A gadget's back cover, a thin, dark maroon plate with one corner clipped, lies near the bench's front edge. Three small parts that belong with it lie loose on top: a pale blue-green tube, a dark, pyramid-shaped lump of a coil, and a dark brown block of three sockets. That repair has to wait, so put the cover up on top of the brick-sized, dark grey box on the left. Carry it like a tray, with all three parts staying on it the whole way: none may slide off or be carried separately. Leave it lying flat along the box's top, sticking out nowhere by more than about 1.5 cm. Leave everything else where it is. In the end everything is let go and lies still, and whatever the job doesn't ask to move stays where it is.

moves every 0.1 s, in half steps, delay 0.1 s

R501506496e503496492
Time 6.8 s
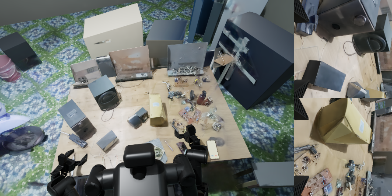C556 R560808390471559576594501535108e566794264 L368810344524557579596500471108e412791237

R504522484497496497500e511484474
R510548467493494491500e524468451
R514566450491492490500e534448429
R516580433488490491500e541430417
R522586416486490491500e546412415
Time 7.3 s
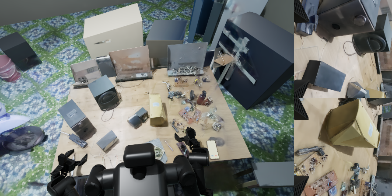C556 R561816384470562573592497540108e570786255 L368810344524557579596500471108e412791237

R523582406486492493500e547398417
R525574401486494497500e546388427
R530562400487496500500e543386441
R532550405487500500500e538390454
R532536418490502498500e531404469
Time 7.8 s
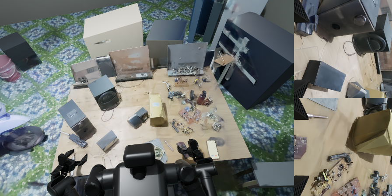C556 R566831364468568566589498545108e581763237 L368810344524557579596500471108e412791237

R525524437492502499500e522426480
R518516457494502500500e514454490
R509508482e506480496
R504502495
hold
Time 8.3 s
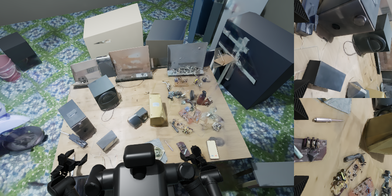C556 R570835353469571564590500544108e585749233 L368810344524557579596500471108e412791237

hold
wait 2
R503508499500500500475
R505514498500500500475
R505524498500500500479
R504528499500500500490
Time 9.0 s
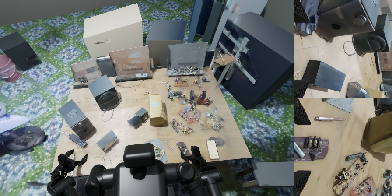C556 R571837353469571563590500544089e585750234 L368810344524557579596500471108e412791237

R505532498
R505532498
R503534499
R499532502
R499528502
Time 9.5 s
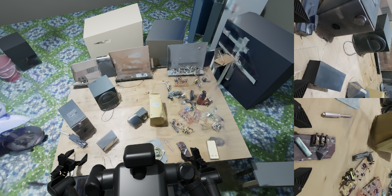C556 R572845352469571563590500544083e585753235 L368810344524557579596500471108e412791237

R497524501
R497516501500500500491
R497508503500500500491
R499504504502500501481
R499504502502500501486
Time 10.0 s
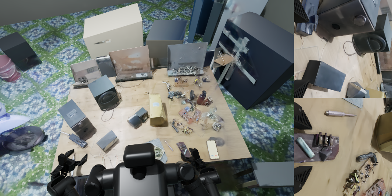C556 R572849352469571563590500544075e585756236 L368810344524557579596500471108e412791237

R500504500500500500479
R503506497498500499485
R504508495498502499489
R504506495498502499490
R504506495498502499490
R504506495498500499490
R504506495
R504506495
R504506495
R504506495
R504502495
R503496497
R501486496
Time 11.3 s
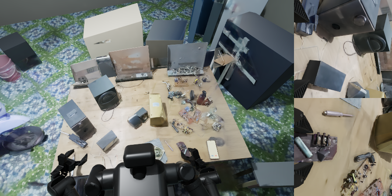C556 R572848353469570564590500544063e585756236 L368810344524557579596500471108e412791237

R498474499502500501490
R495464502
R492462504
R492470505
R492476505
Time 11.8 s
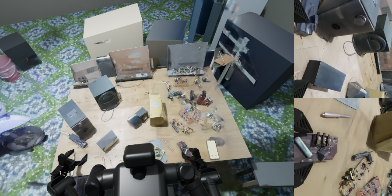C556 R572843352469570564590500543063e585753235 L368810344524557579596500471108e412791237

R494486504
R495490502
R497494503
R496494505
R496494505
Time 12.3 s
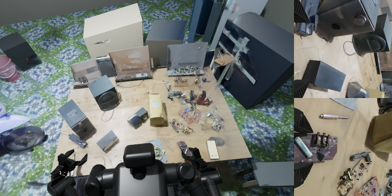C556 R572842352469570564590500543063e585752234 L368810344524557579596500471108e412791237

R496494505
R496494505
R497496503
R497498501
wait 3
R500494500
R497488501
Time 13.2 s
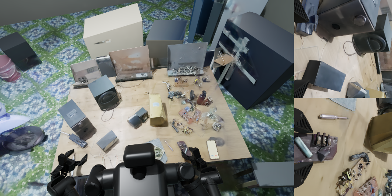C556 R571841352469570564590500544063e585751234 L368810344524557579596500471108e412791237

R492474504
R488462504498498499490
R469450514500492500490
R453446523500488500490
R431446532501482498490
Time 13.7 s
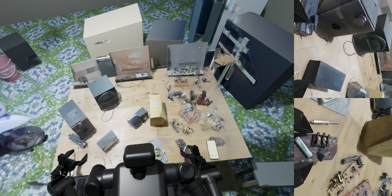C556 R566832355466570563588501547063e586749235 L368810344524557579596500471108e412791237

R420448539501480498490
R408452543502478501490
R405458544503476499490
R402466541503474499490e561532590
R398468542502472501490e561532607
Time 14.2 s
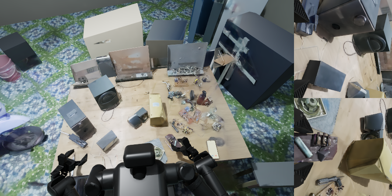C556 R545822363456571555579501562063e597754248 L368810344524557579596500471108e412791237

R397474537502472501490
R396476539504470499490
R394480534503470499490
R396484535503470499490
R397486533503470499490
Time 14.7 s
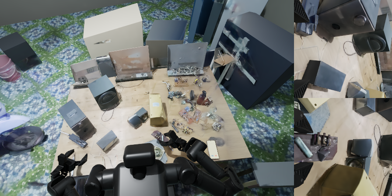C556 R519817371443570543561501579063e607763278 L368810344524557579596500471108e412791237

R397492531503468499490e496506652
R395494530503468499490e474524637
R395494530503468499490
R389492526504466501490
R387490523504466501490
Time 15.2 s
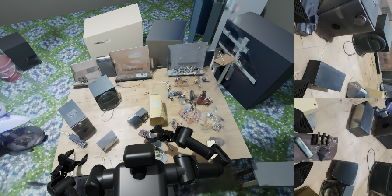C556 R493816377434570525536501593063e602769312 L368810344524557579596500471108e412791237

R389496517502466501490
R388496515502466501490
R390502511500466500490
R390504509500466500490
R391510507502464501490
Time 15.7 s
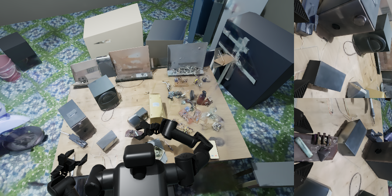C556 R465816379429570504506500600063e583775334 L368810344524557579596500471108e412791237

R392514505502464501490
R393518502501464498490
R394518500503464499490
R394518498503464499490e389490543
R399522497503464499490
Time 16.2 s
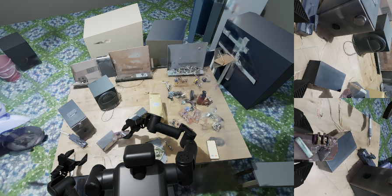C556 R438820379431570481473499596063e559773350 L368810344524557579596500471108e412791237

R404520495502466501490
R414518496503470499490
R430516498503476499490
R444512497502482501490
R468510501501490498490
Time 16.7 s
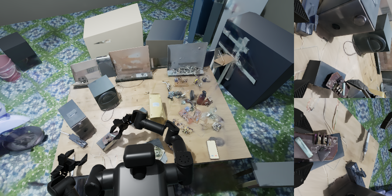C556 R417823377438569464448497585063e534769355 L368810344524557579596500471108e412791237

R481506499501494498490
R491500501
hold
hold
hold
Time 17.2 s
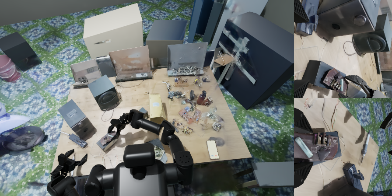C556 R413824376439570462444497583063e527767355 L368810344524557579596500471108e412791237

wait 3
R496504499
R491508497
R489506494
R491508495
R491512495
R491512495e490490503
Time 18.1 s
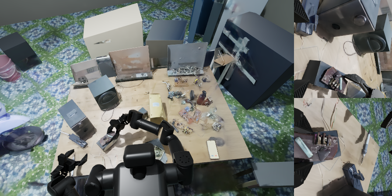C556 R411825376440570462444497583063e526767355 L368810344524557579596500471108e412791237

R493512495e492488505
R497512501500498500490
R499512502
R501512503
R501514503
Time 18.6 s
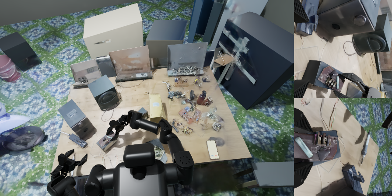C556 R410828375439569460443497582063e524764356 L368810344524557579596500471108e412791237

R500500500
R500500500500500500490
hold
hold
hold
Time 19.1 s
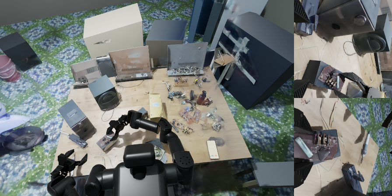C556 R409828375439569461443497582063e524763357 L368810344524557579596500471108e412791237

hold
R501502498500500500514
R501502498500500500511
R501500498500500500523
R500498500500500500517
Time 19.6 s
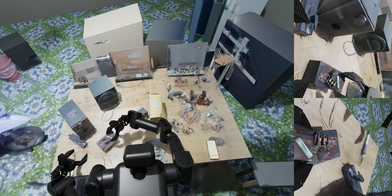C556 R409828375439569461443497582072e524763357 L368810344524557579596500471108e412791237

R501486503500500500521
R502476505500500500514
R509452510500500500508
R514436514
R519426518
